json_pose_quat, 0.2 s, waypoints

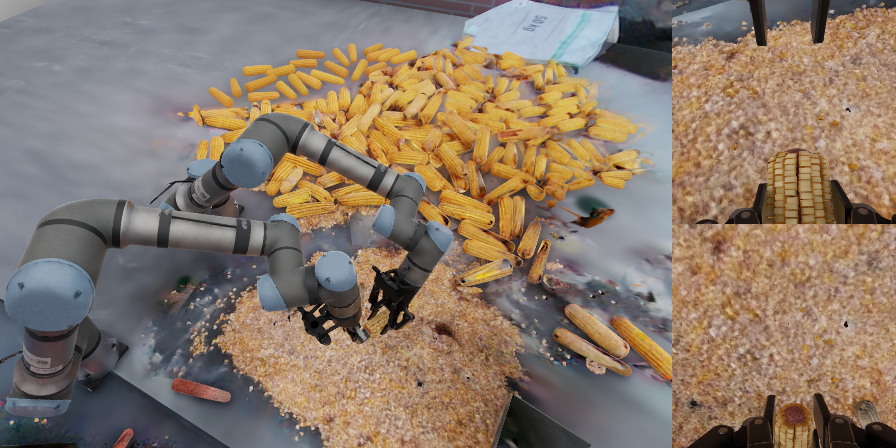R 658 -20 169, 7 14 -99, -87 49 1, 33. L 703 68 96, -28 -50 -82, -87 49 0, 50. Camera 833 -496 1114, -28 62 -73, 91 41 0
{"right": {"position": [0.658, -0.020, 0.169], "rotation": [0.066, -0.505, 0.859, 0.045], "gripper": 0.033}, "left": {"position": [0.703, 0.068, 0.096], "rotation": [0.259, 0.483, -0.822, 0.154], "gripper": 0.050}}

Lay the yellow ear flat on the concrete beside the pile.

{"right": {"rotation": [0.067, -0.505, 0.859, 0.045]}, "left": {"position": [0.704, 0.068, 0.094], "gripper": 0.010}}
